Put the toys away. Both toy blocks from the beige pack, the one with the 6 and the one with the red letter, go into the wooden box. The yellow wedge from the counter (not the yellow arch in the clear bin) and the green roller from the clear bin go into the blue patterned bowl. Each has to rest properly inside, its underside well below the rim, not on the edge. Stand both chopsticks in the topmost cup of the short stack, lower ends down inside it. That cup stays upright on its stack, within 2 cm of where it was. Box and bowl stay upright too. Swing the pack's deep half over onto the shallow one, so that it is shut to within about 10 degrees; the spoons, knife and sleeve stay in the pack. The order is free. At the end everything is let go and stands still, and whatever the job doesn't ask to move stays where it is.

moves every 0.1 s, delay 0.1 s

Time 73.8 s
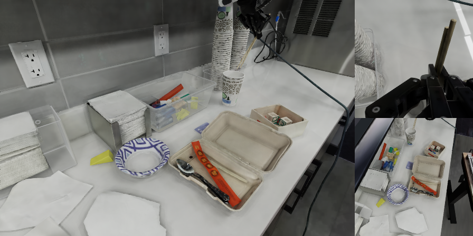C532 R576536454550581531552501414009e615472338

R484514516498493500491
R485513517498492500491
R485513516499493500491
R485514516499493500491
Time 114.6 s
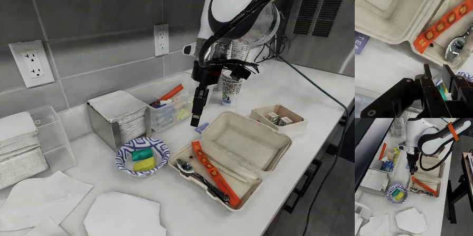C532 R512581369483596476483473405023e615467328

R554491517491514502495
R554491517491514502500
R554491517491514502495
R553492517491514502500
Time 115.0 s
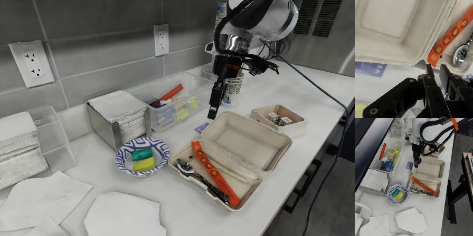C532 R527580377477592468469462413016e622464328

R552492517491514502494
R551492516492514502500
R550492516492514502494
R550492516491514502500
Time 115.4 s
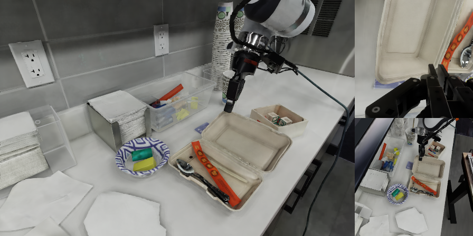C532 R540578384471588463459454422009e627463328

R550492516491514502494
R549493517491514502500
R548496517492513502495
R547499517493513502500
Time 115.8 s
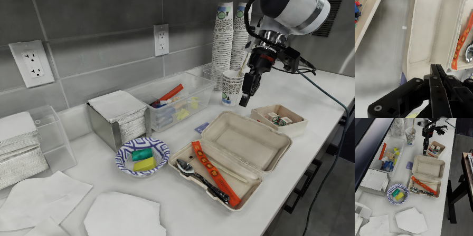C532 R553577391465584459450446432003e631462330

R541507516494510502500
R536515515496508501500
R522524507497505501500
R510529500498503500500
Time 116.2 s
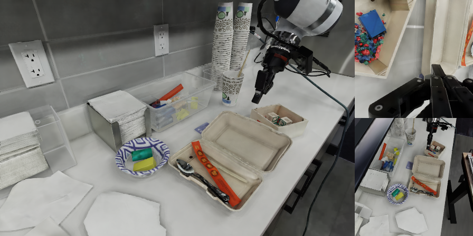C532 R564578397460581457445442440001e634463332

R503525496
R498523495
R496519495
R494517494503502500499
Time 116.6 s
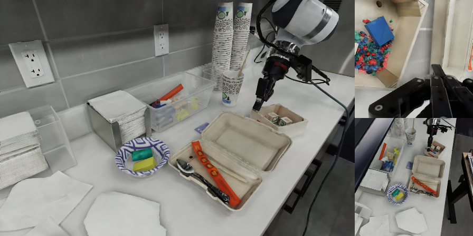C532 R566584397460580455445440442001e632464335

R496514495503502500499
R498512496503502499499
R499512496502503499499
R498512496502503499499
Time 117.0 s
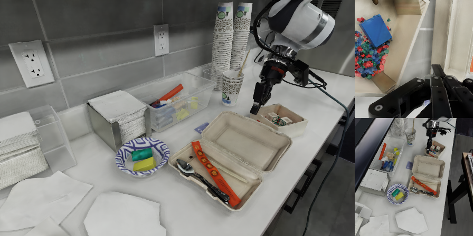C532 R563587395460580455445440442001e631465336

R499512497502503499499
R499512496503502499499
R499512496503502499499
R499510497503502500499
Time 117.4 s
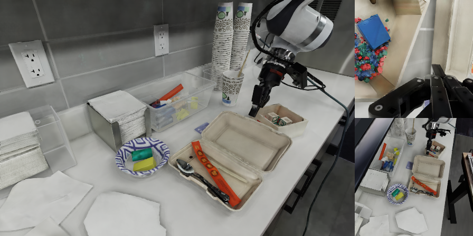C532 R562589394460580455445440442001e630465336

R500509498502503500499
R502507500502503499499
R503506500502503499499
R503506501503502499499
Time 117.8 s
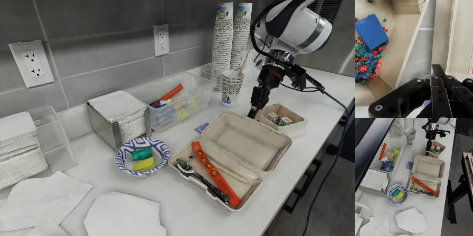C532 R561590393460580455445439442001e630465336

R503506501503502499499
R503504499
R502502498
R501499498
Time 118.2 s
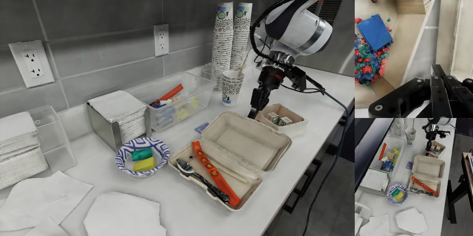C532 R562592394460581457444441442001e630465336

R501497499
R501496500
R501496500
R501497500
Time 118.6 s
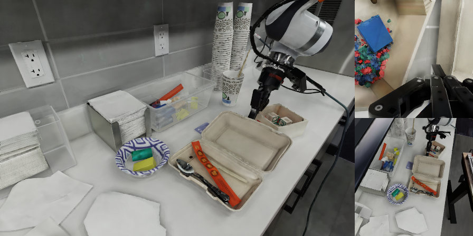C532 R562592393460581457444441442001e630465336

R502499500
hold
hold
hold
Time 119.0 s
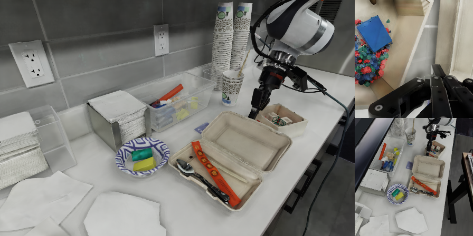C532 R562591393460581458444441442001e630465335

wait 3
R491505491
R482511483
R480497482
R482482484
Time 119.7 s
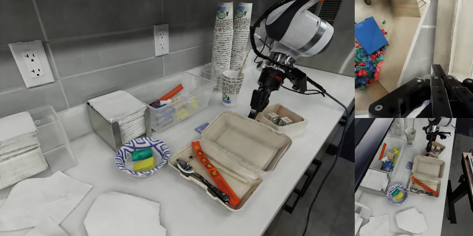C532 R560592391459581457444441442001e630465335

R485467488
R487456489
R487452484
R487453479
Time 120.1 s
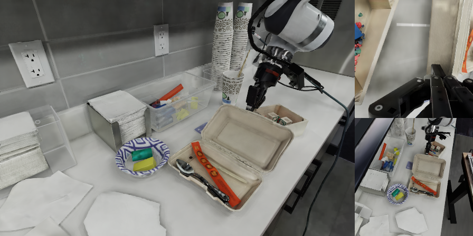C532 R555585388458581458445441441001e631463330

R486458475498501497499
R485463472499501496499
R483468470500500494499
R482472469502500493499
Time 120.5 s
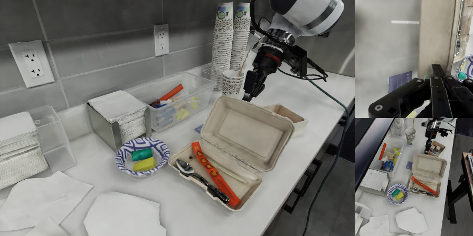C532 R549572383457580459445440441001e635460323

R480476467504500491499
R478479467505500490499
R477484468507501490499
R475488469508501490499
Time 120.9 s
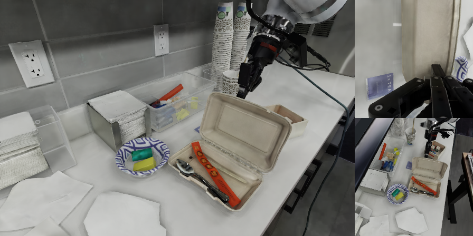C532 R541564373461583460443444439001e637458317

R475493470508502490499
R474496470508502490499
R473501471508502490499
R473503471508502490499
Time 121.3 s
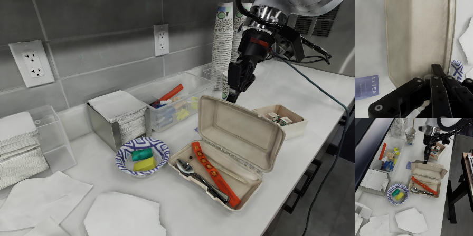C532 R532561362467588466440453436001e637457312

R472508472509502491499
R470510474509502491499
R470516475508501491499
R469521476508501491499
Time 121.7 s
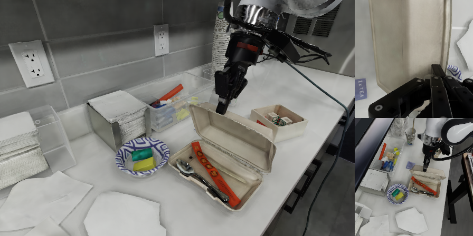C532 R525562352474593473437462432001e636457310

R468526479508502491499
R467530481507502491499
R467534483507502491499
R468536485507502492499
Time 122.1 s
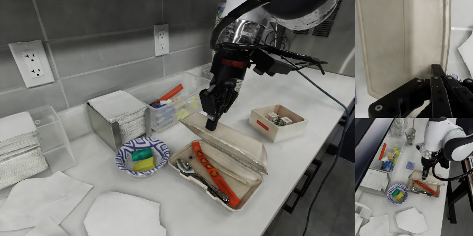C532 R519568344480596480434471430001e632458311

R475528492505501494499
R478528494505501495499
R481526497504502495499
R483525498505502495499
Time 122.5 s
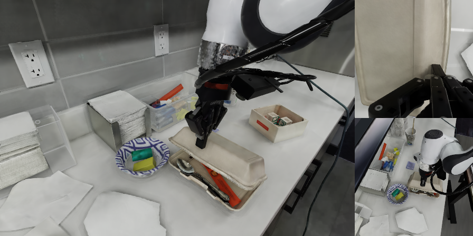C532 R513576339486598485433479429001e624460314

R484520498504502496499
R485518499503501497499
R486516500503501497499
R488515501503501497499
